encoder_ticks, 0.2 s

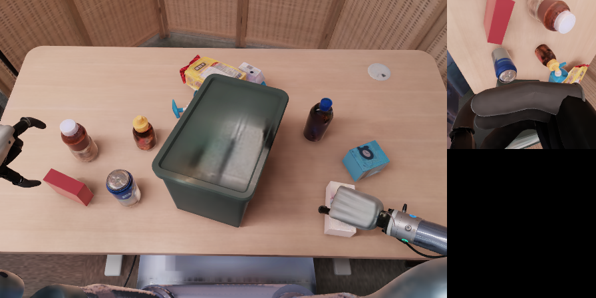R joints 23 -96 -15 -34 -126 82 -6, 285 -295 29, 11 -7 -99, 15 99 -5, 62, tips -31 85 121, -46 139 133, -46 75 91, -54 66 71, -70 67 55. L joints -7 -52 2 -105 90 81 -1, 304 376 266, 32 -46 -83, 94 1 35, 100, tips -2 66 138, 8 157 138, 18 75 88, 38 80 89, 57 85 83. Camera -1 -4 860, 48 1 -87, 3 -100 0
2315,961,1878,1661,614,2985,1978,62,-31,85,121,-46,139,133,-46,75,91,-54,66,71,-70,67,55,1968,1457,2073,853,3067,2968,2036,100,-2,66,138,8,157,138,18,75,88,38,80,89,57,85,83

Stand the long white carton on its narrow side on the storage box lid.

2315,961,1879,1659,615,2984,1977,17,-31,85,121,-46,139,133,-46,75,91,-54,66,71,-70,67,55,1968,1457,2073,853,3067,2968,2036,100,-2,66,138,8,157,138,18,75,88,38,80,89,57,85,83
